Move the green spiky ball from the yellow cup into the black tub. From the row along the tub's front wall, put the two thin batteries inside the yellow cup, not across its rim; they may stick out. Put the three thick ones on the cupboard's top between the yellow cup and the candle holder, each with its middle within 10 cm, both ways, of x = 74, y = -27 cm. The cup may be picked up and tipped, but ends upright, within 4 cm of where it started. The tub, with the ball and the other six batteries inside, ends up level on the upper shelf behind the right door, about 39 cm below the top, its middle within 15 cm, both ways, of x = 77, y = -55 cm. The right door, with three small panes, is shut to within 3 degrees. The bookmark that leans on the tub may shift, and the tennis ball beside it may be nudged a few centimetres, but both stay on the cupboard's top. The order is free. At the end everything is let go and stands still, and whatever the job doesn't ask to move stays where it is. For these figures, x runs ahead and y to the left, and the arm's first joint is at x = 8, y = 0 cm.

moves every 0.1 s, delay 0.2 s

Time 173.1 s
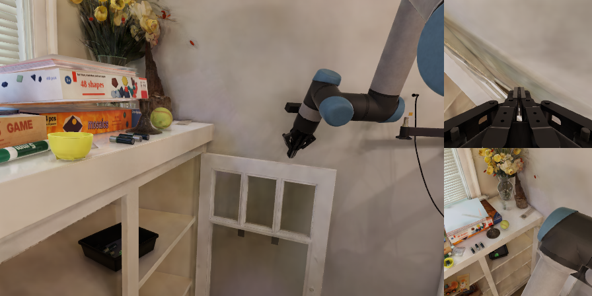C510 R563549495483588544593500536001

R497521494501498500499
R494516489501497500499
R491512484502496501499
R489510480502496501499
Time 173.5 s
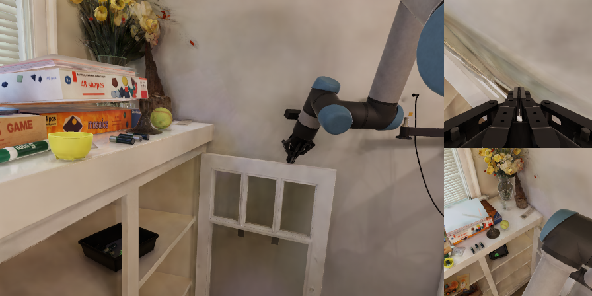C510 R563554495483588544593500536001

R487509478502495501499
R486509476503495501499
R486508476503495501499
R488508480502496501499
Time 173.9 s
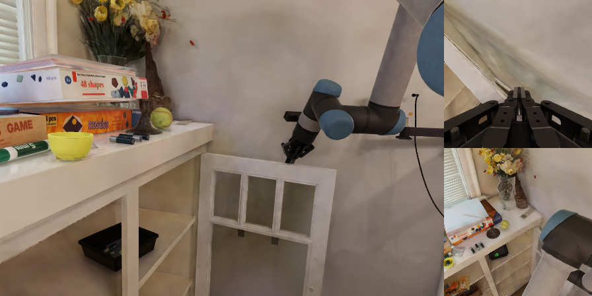C510 R561555491480587546592500539001

R488507480502496501499
R487507480501496501499
R486507479502496501499
R485507477502495502499
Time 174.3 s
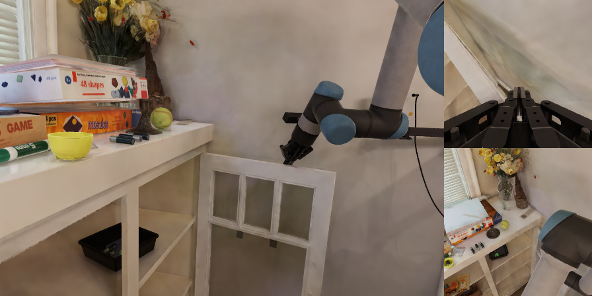C510 R558555486478585548590500543001

R484506477502495502499
R483506476502495502499
R483506476502495502499
R484506478502495501499
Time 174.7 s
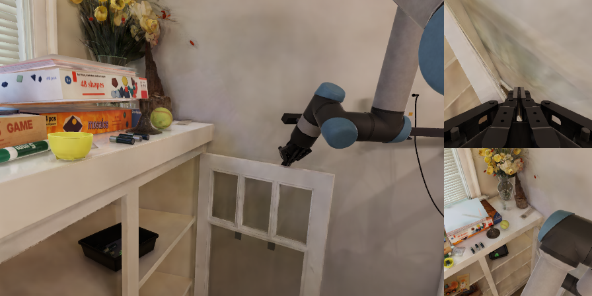C510 R555555482475583549589500546001

R484506478502495501499
R483506479502495501499
R482506479502495502499
R481506479502495502499
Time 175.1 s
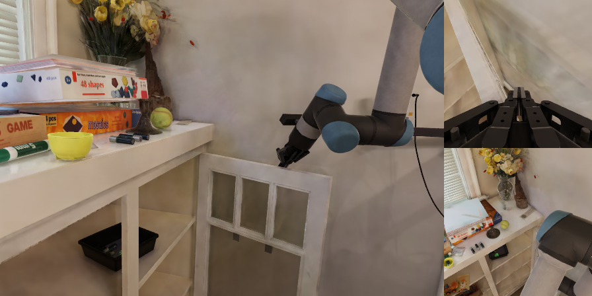C510 R551556477472582550587499549001

R481505479502495502499
R480505478502494502499
R480505478502494502499
R482505480502495502499
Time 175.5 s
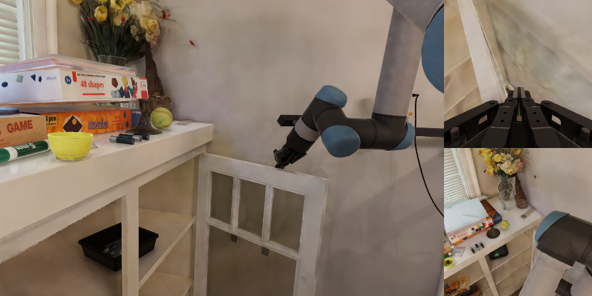C510 R548556474469580551585500552001

R481505481502495502499
R481505482502495502499
R480505482502495502499
R479505482502494502499
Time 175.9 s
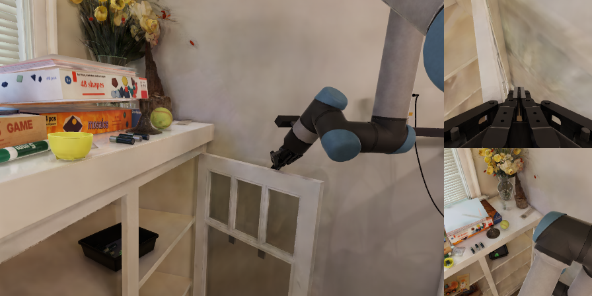C510 R543556469465578552583500556001

R478505481502494502499
R478505481502494502499
R478505481502494502499
R480505483502495502499
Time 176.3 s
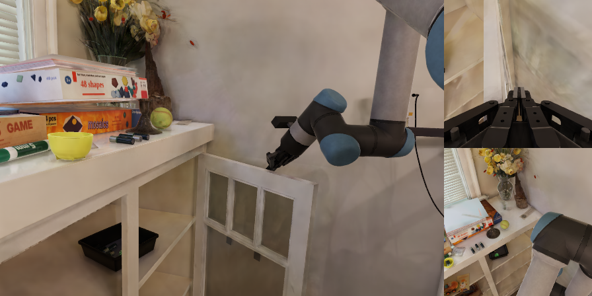C510 R539556466462576552580500560001

R479505484502495502499
R479505485502495502499
R478505485502495502499
R477505485502495502499
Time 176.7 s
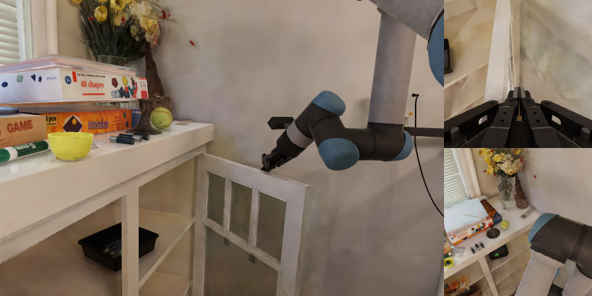C510 R534556463458574552578500563001

R476505485502495503499
R476505485502494503499
R476504486502494503499
R477504487502495502499
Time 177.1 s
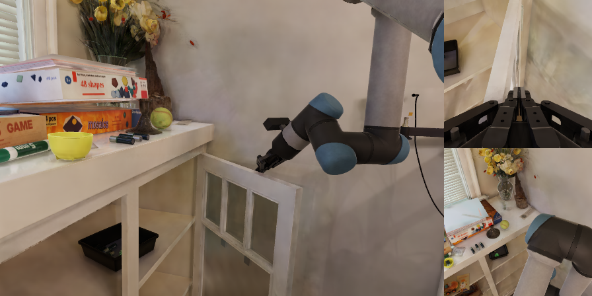C510 R529556459454572552575500566001

R477504488502495502499
R477504489502495502499
R476504490502495503499
R475504490502494503499
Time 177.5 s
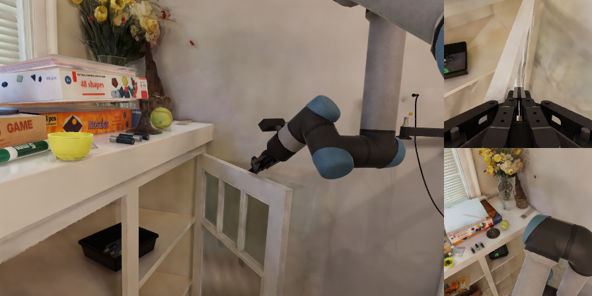C510 R523556457451570552572500569001

R474504491502494503499
R474504491502494503499
R474504491502494503499
R476504491502495503499
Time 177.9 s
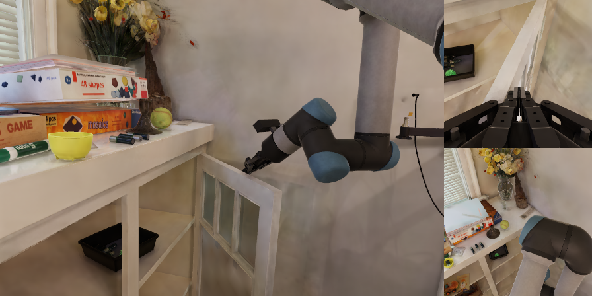C510 R518556455447568551569500572001

R476504492502495503499
R476504493502495503499
R475504494502495503499
R474504495502494503499
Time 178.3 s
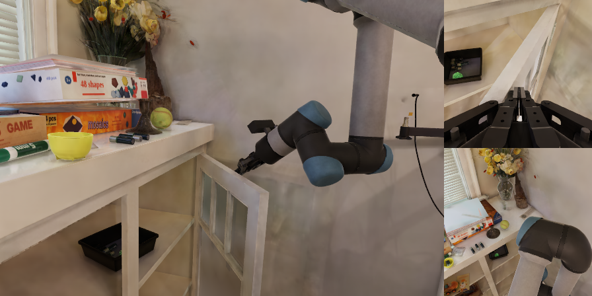C510 R513556454443565550566500575001

R474504495502494503499
R473504495502494503499
R473504495502494504499
R475505495502495503499
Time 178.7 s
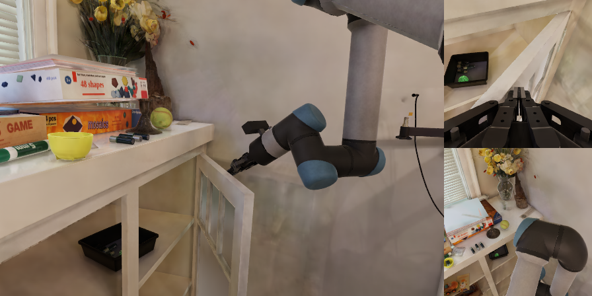C510 R506556453439562549562500579001

R475505496502494503499
R475505497502494503499
R475504498502494503499
R474504499502494504499
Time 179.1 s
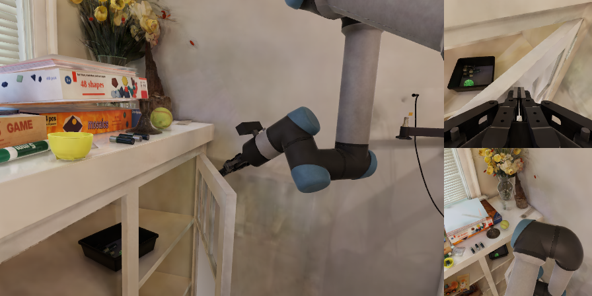C510 R501556453435560547559500581001

R474504499502494504499
R474504499502494504499
R474504499502494504499
R477504499501495503499
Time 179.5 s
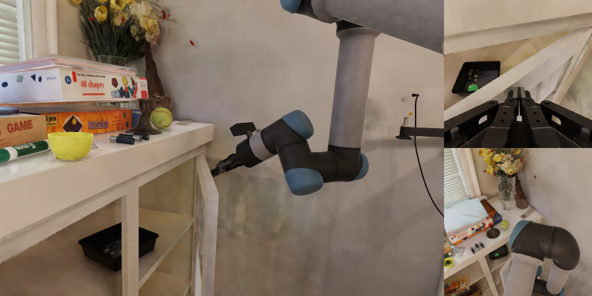C510 R495556453431556545554500584001

R477504500501495502499
R477505501500495502499
R476505502500494501499
R475505502500494501499
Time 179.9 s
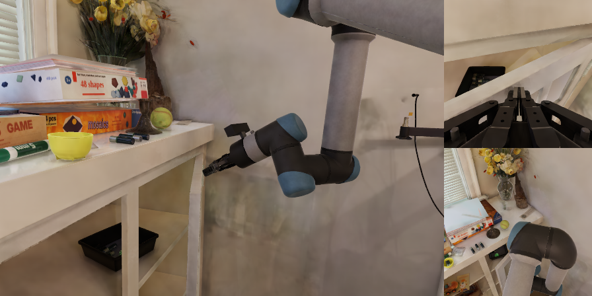C510 R490556453428554543551500586001

R474505502500494501499
R478505502500495501499
R478505502500495500499
R478505503499495500499
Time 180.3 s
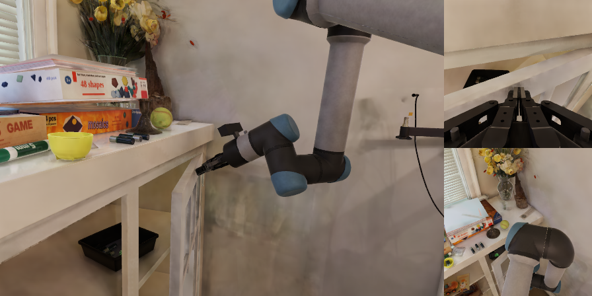C510 R484556454425553540547500588001

R477505504499494500499
R476505504499494500499
R479505503499495500499
R484505502499496500499
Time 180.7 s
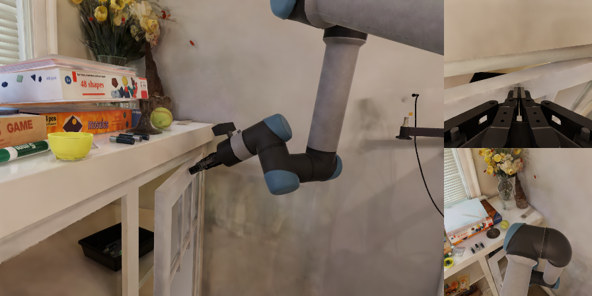C510 R478556456423553537543500590001

R490505500
R494506499
R497506498
R516492493499499499514
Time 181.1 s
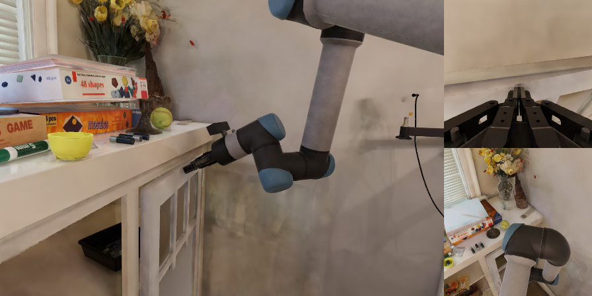C510 R476556457422552535541500591001

R534478488499499499507
R549461485499500499540
R558446484500500500540
R562437484500500500540
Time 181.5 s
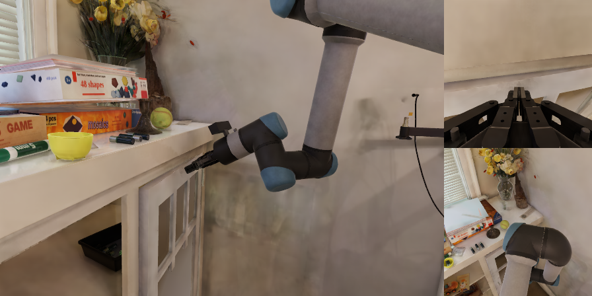C510 R480554455422553534540500592009

R548449488500500500540
R549447487500500500540
R534462491500500500540
R524473494500500500539
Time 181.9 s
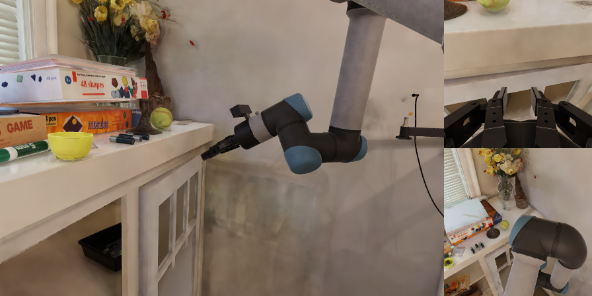C510 R493541452422553534540500592046

R514484496500500500535
R508491498500500500530
R504495499500501500518
R502497500
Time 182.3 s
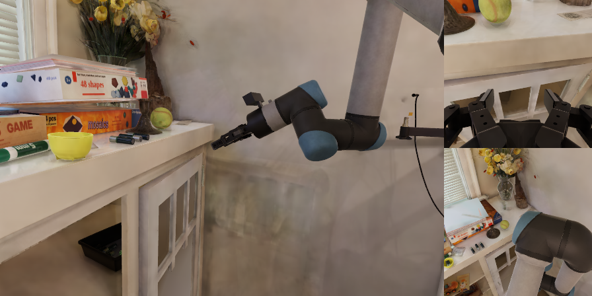C510 R499534450422553534540500592080

hold
hold
hold
hold
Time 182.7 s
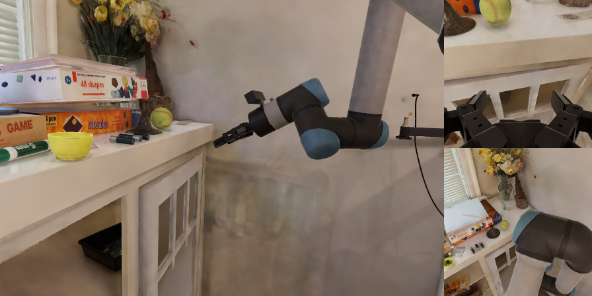C510 R499534450423553534540500591085

hold
hold
hold
hold
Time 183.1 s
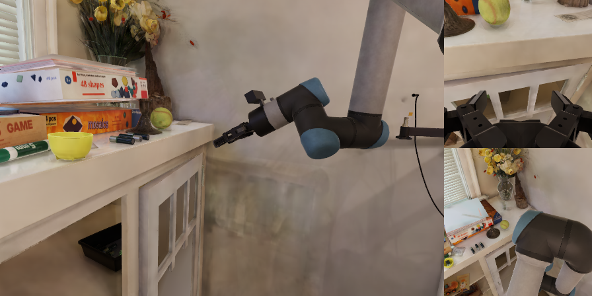C510 R500534450423553534541500591085

hold
hold
hold
hold
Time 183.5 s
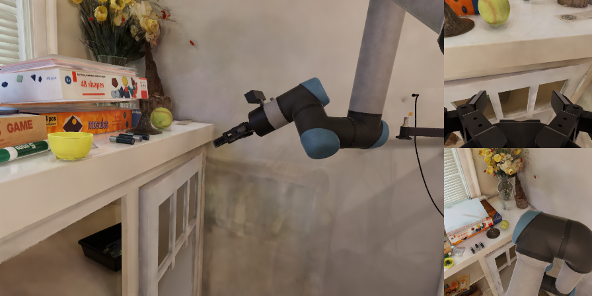C510 R500533451423553535541500591085

hold
hold
hold
hold
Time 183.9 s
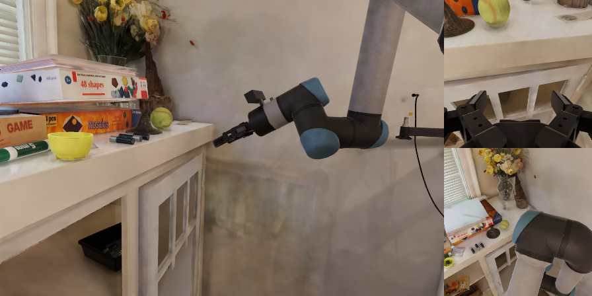C510 R499533451423553534541500591085

done
